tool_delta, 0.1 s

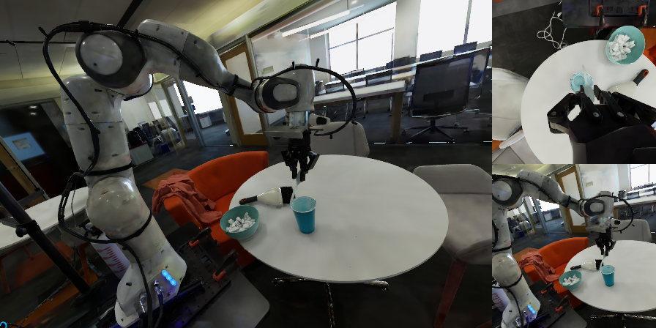R 109 316 558, -19 97 -15, -64 -1 77, 30. Camera 550, -10 37 92, 97 25 0

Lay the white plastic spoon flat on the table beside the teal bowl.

R538491529492514526470
